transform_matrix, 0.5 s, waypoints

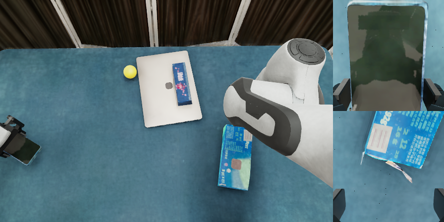R 470 -263 150, 3 1 -100, -21 98 1, 85. L 317 480 79, 0 0 -100, -92 40 0, 69. Camera 160 -38 866, 37 4 -93, 9 -100 -1
right matrix: -0.977 -0.210 0.029 0.470 -0.209 0.978 0.012 -0.263 -0.031 0.005 -1.000 0.150; gripper: 0.085
left matrix: -0.398 -0.917 -0.005 0.317 -0.917 0.398 -0.001 0.480 0.003 0.004 -1.000 0.079; gripper: 0.069

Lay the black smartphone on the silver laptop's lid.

right matrix: -0.978 -0.208 0.030 0.470 -0.208 0.978 0.010 -0.264 -0.031 0.003 -1.000 0.150
left matrix: -0.701 -0.713 0.000 0.431 -0.713 0.701 0.000 0.306 0.000 0.000 -1.000 0.078; gripper: 0.029
